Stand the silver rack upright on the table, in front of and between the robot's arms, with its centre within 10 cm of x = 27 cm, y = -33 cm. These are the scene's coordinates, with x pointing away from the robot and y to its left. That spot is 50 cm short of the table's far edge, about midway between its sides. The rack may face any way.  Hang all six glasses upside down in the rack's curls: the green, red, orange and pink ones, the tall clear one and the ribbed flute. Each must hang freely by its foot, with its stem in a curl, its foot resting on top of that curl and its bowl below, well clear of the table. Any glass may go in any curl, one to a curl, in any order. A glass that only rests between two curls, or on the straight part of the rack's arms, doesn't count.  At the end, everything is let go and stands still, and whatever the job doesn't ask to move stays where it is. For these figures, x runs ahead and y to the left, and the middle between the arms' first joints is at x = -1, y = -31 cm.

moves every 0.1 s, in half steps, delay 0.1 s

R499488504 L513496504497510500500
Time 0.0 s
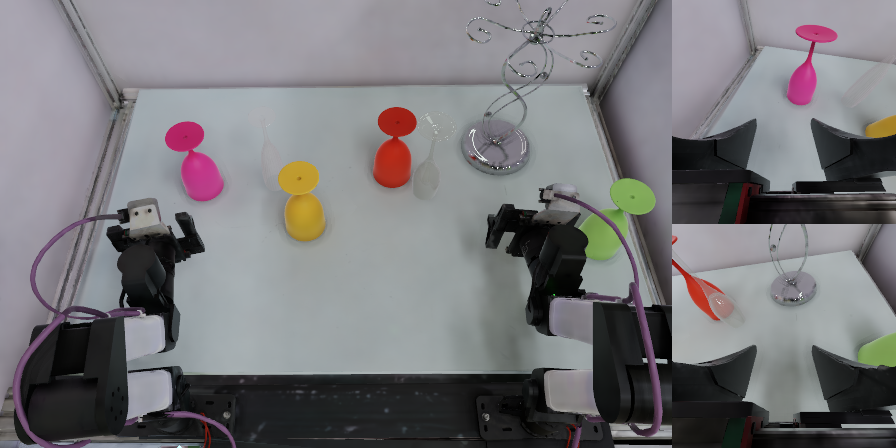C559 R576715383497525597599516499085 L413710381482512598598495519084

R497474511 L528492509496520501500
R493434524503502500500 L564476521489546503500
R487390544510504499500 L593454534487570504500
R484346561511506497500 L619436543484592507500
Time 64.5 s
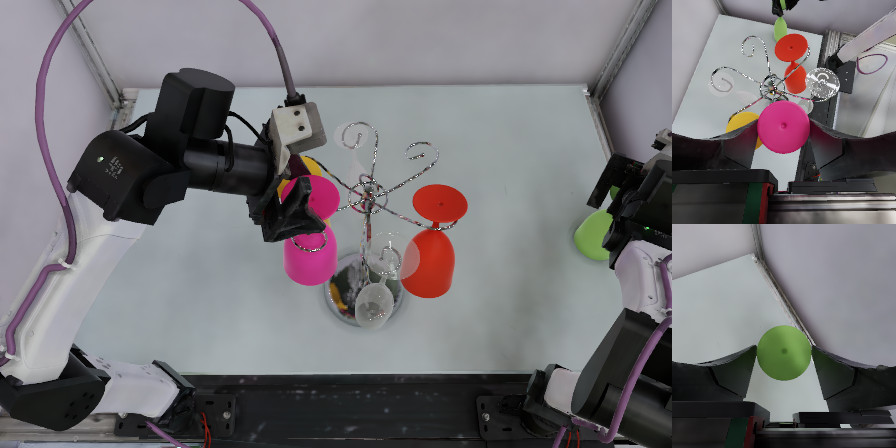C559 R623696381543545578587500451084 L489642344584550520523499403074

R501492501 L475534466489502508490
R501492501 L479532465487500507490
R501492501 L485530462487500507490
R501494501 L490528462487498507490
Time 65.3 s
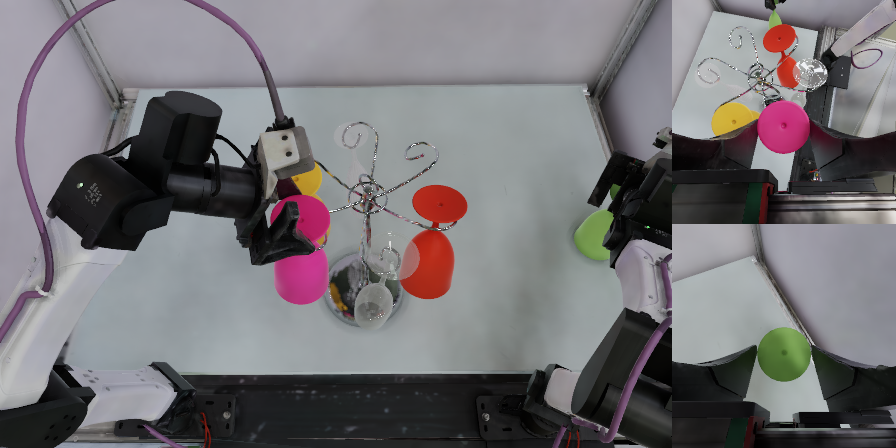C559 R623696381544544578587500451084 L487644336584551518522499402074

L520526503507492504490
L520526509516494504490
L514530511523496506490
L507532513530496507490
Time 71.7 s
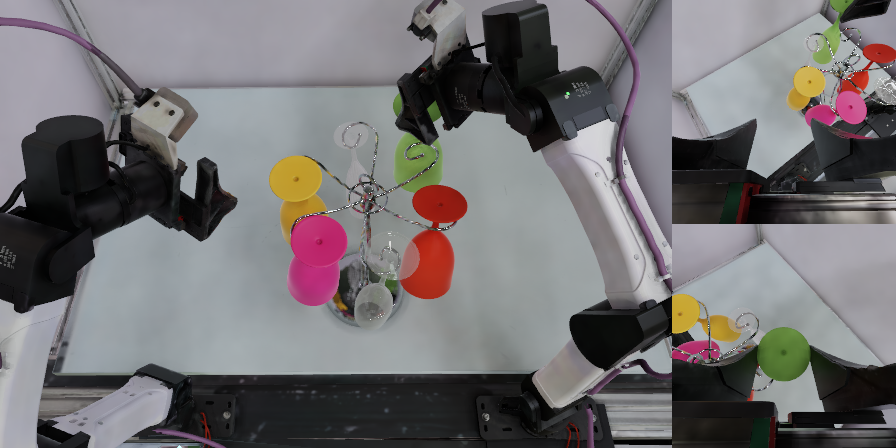C559 R521643386438550560567494574074 L455639350553544573581500441084

R496510501
R497508500
R499504499
hold
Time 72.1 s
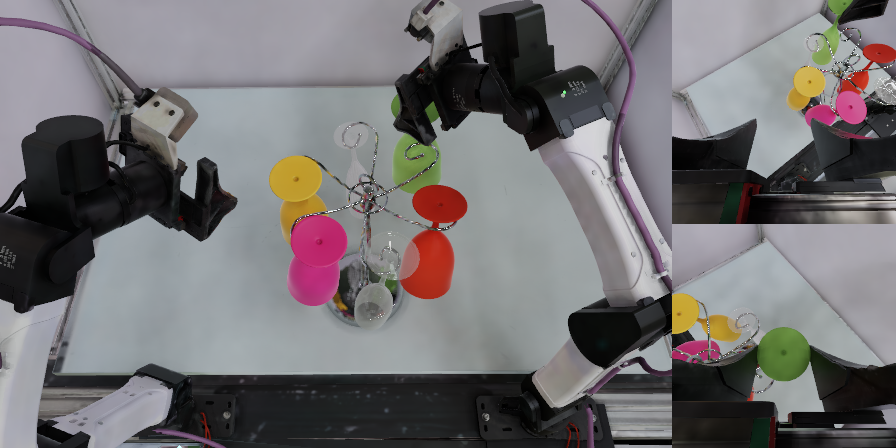C559 R521644386437551559566494575074 L455639350553544573581500441084

hold
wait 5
R494500494
R487500490503502500490
R477498483503504500490
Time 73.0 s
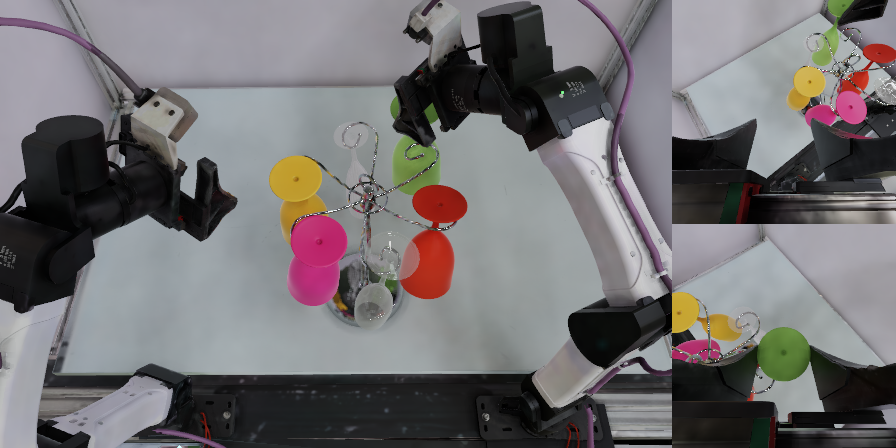C559 R520645385437552558565495576074 L455639350553544573581500441084

R475490477504508501490
R477476472510512504490
R482468467510514507490
R489464463510514507490
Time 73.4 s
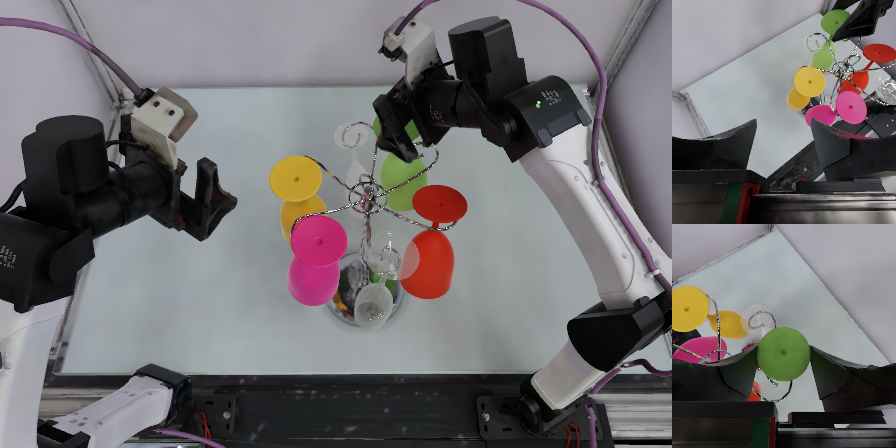C559 R514649381437556554563495578074 L455639350553544573581500441084

R494458463511514509490
R503462463510512510490
R510468462508512509490
R517468463507512507490
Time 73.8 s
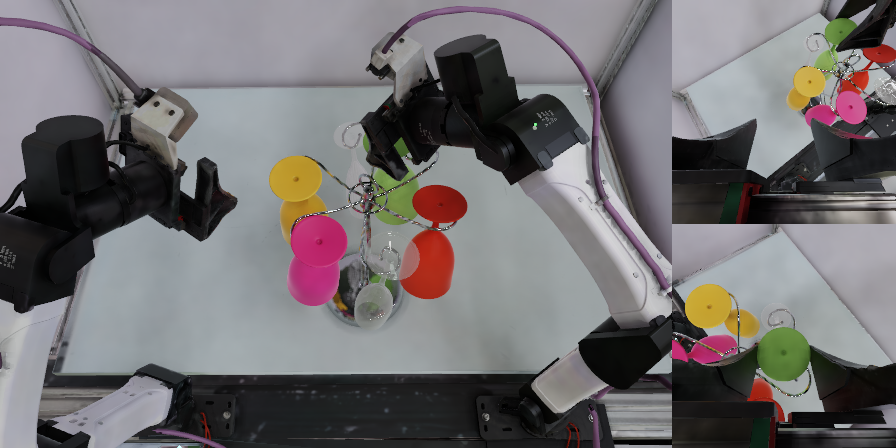C559 R510648373437555554562494578074 L455639350553544573581500441084

R521466465507510507490
R530468470506508506490
R540476475503508506490
R545482483503506503490
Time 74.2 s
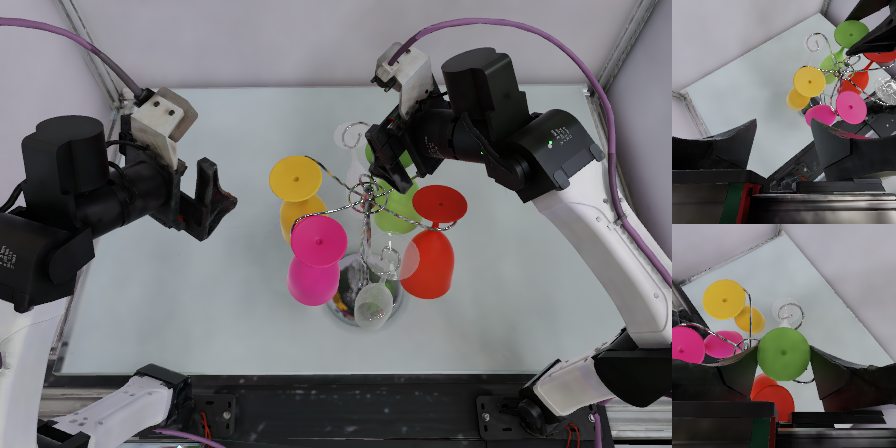C559 R512646367435553555562494578074 L455639350553544573581500441084

R551488489501504501490
R551490497
R549490502
R542492503
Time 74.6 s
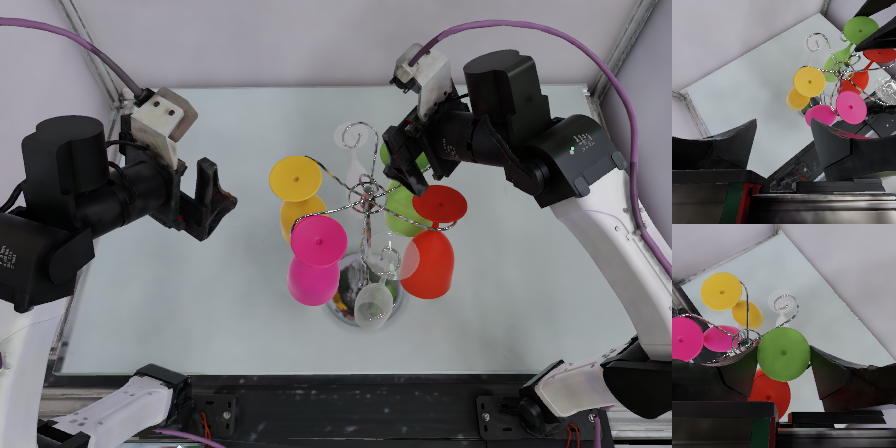C559 R517645367436553556563494577074 L455639350553544573581500441084

R540490503
R535490507
R531490511
R525490517
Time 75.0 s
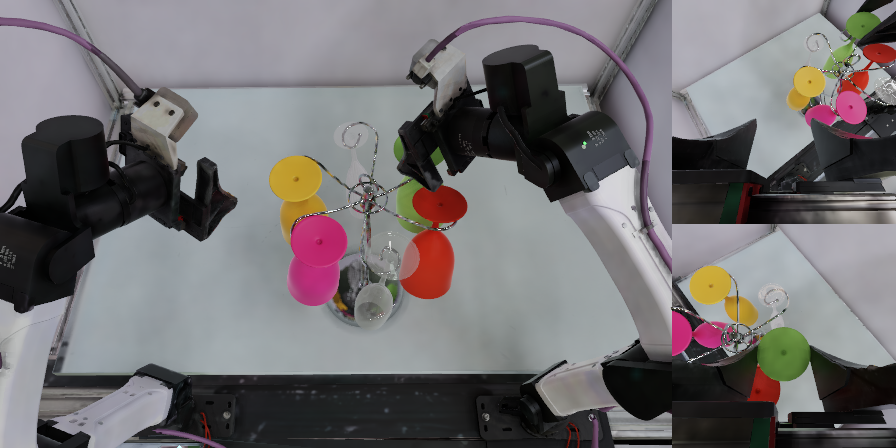C559 R521646369436553556563495577074 L455639350553544573581500441084

R520490523506502503490
R513492527
R507492533
R497492537504504501490
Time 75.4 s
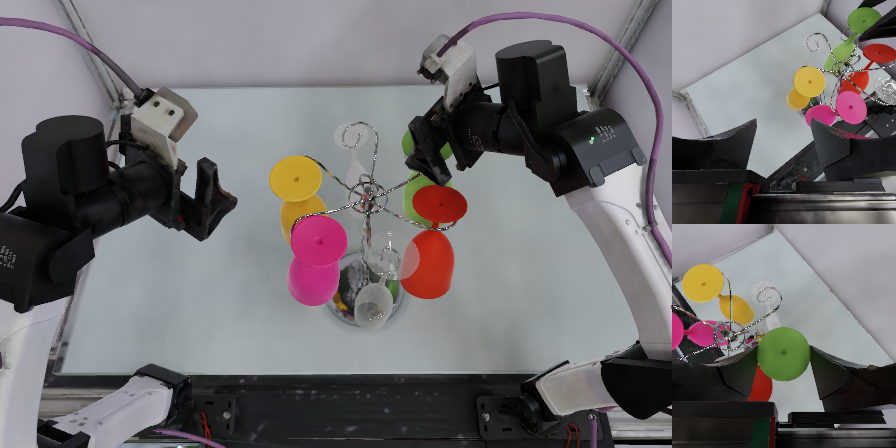C559 R524646371436553556563495577074 L455639350553544573581500441084

R490486538506504503490
R484478532504506504490
R483470525504508504490
R486472514497510503490
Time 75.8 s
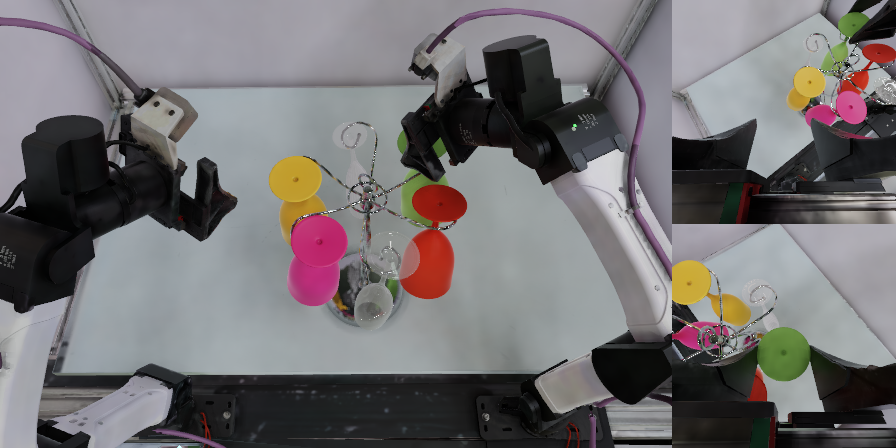C559 R522649375437556554563496577074 L455639350553544573581500441084

R487482501490512501490
R496498496484512499490
R504514493480510497490
R510520496484510499490
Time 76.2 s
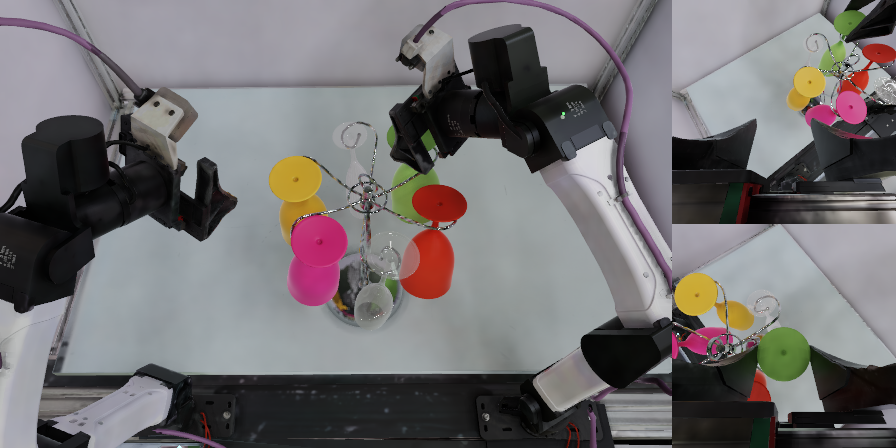C559 R519648376437558552563499577074 L455639350553544573581500441084

R514520500490510499490
R514512500496508501490
R516512499499508501490
R513498499503508503490
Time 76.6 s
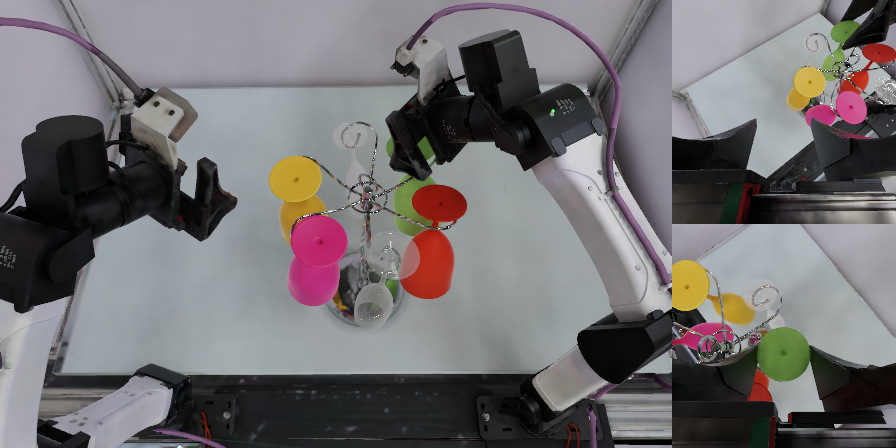C559 R519653375439562549564502577074 L455639350553544573581500441084

R513488496504508504490
R513488496503508503490
R516488499500508503490
R516488499500508503490
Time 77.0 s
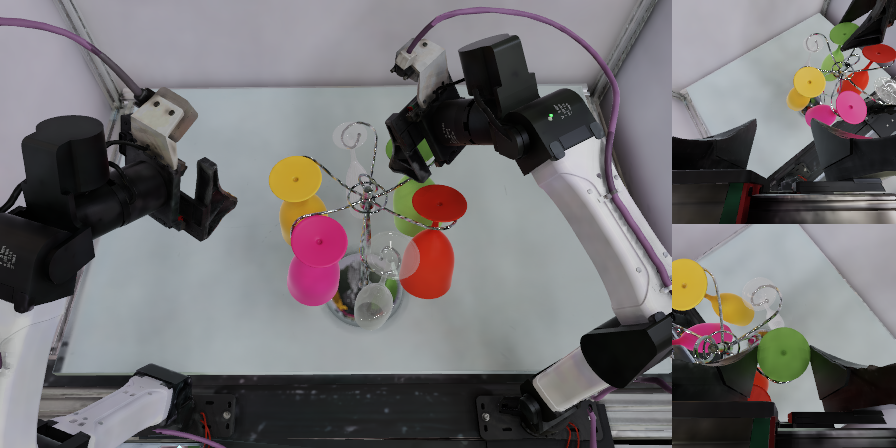C559 R519654375439561550564501577074 L455639350553544573581500441084

R514488497500508503490
R510488496500508503490
R511490497501506501490
R510492499
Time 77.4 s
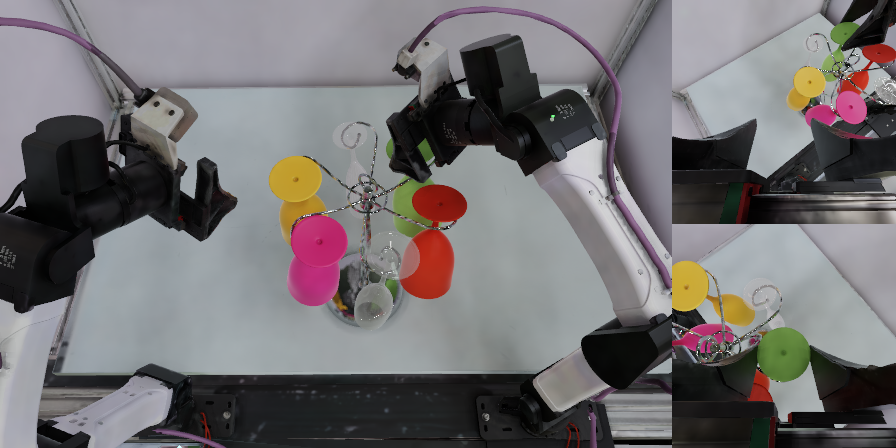C559 R519653374439561551565502576074 L455639350553544573581500441084

R507498501
R504502501
R500504503
R500504503
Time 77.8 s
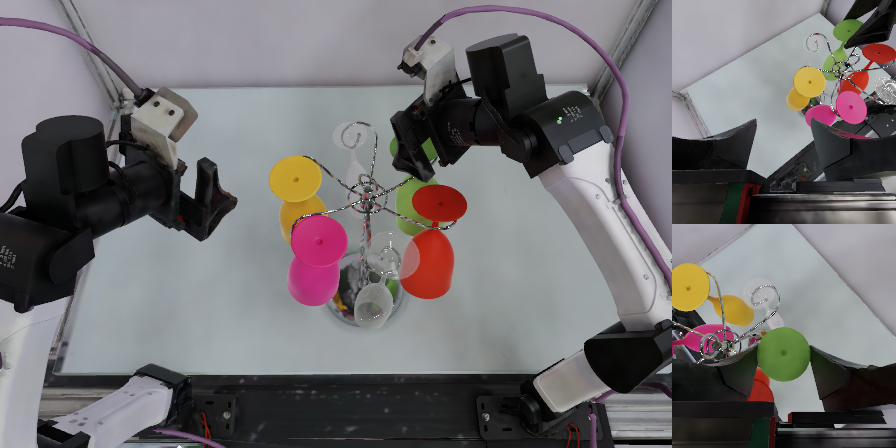C559 R520652374439560552566502575074 L455639350553544573581500441084

hold
hold
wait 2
R499502501500500500514
R499502501500500500511
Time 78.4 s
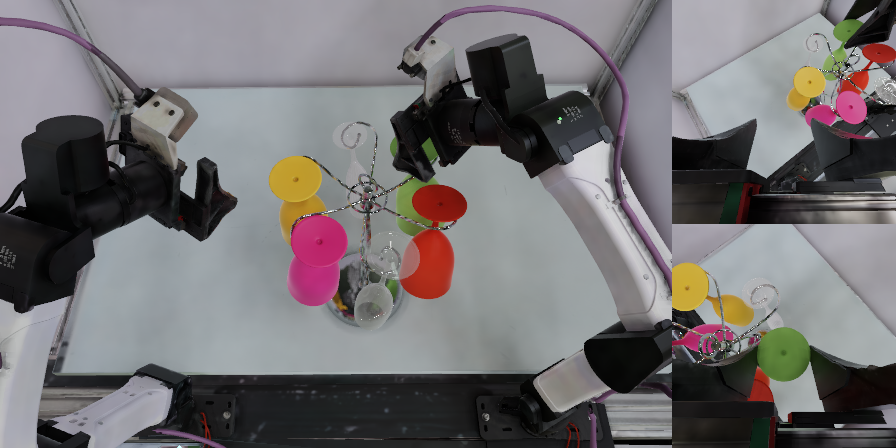C559 R520652374440560552566502575074 L455639350553544573581500441084

R499502501500500500511
hold
hold
hold
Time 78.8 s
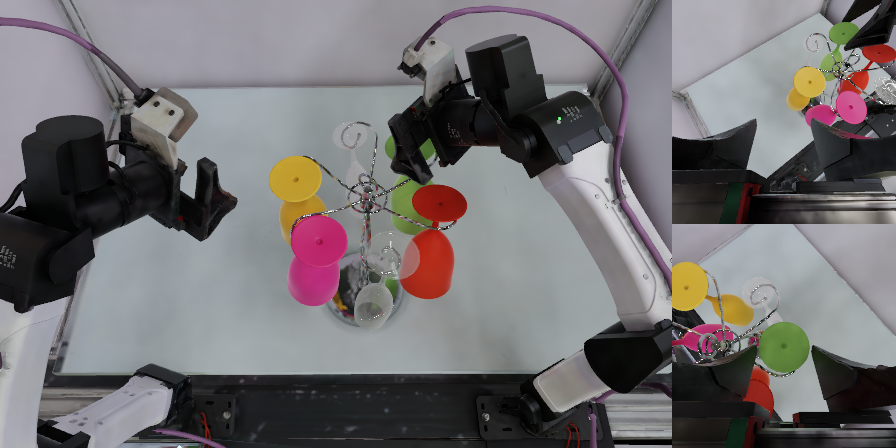C559 R520652374440561552566502575084 L455639350553544573581500441084

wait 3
R497482503
R496464504
R514444517504510504500
R532434524507518507500
R575450536510536510500
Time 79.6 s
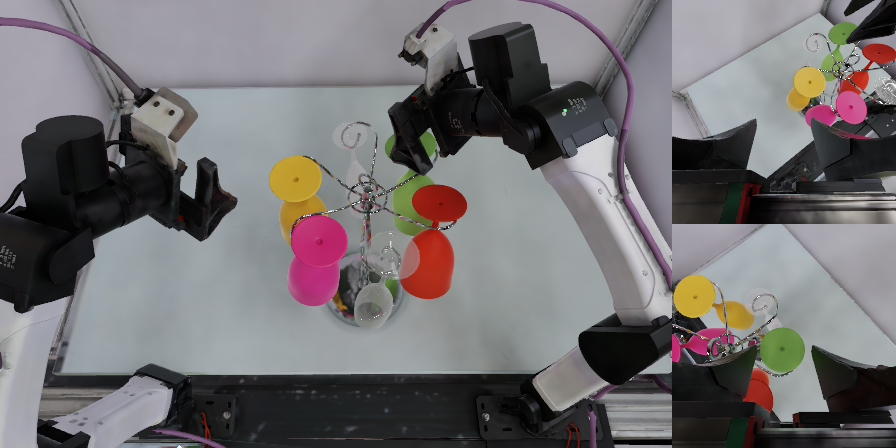C559 R521645377439557556568501573084 L455639350553544573581500441084

R606462547513550513500
R610472545516552513500
R602466540521550516500
R566460530524534513500
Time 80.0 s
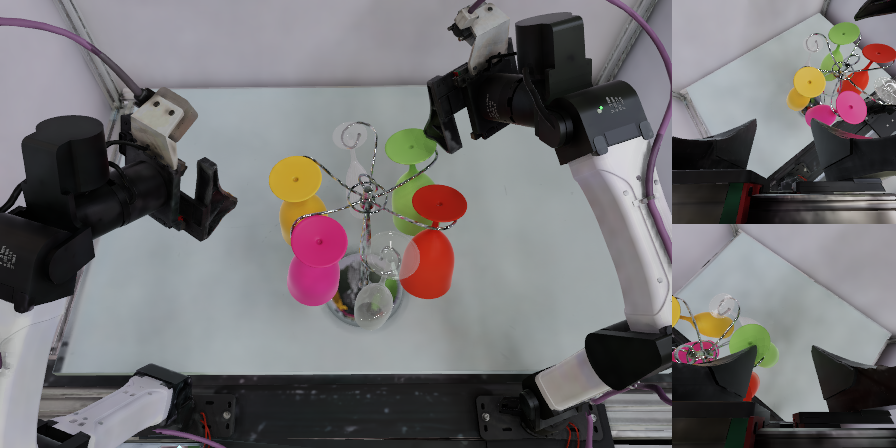C559 R538644383454553571584501554084 L455639350553544573581500441084

R542464526521524510500
R521472518514514506500
R508480514510508504500
R504484507506504503500
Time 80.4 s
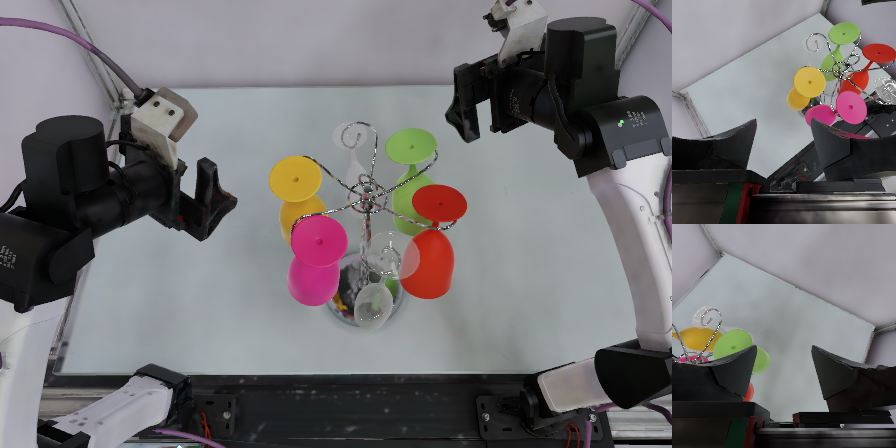C559 R542641385458547578588501547084 L455639350553544573581500441084

R503488506506502503500
R503488503
R503488503
R501490501
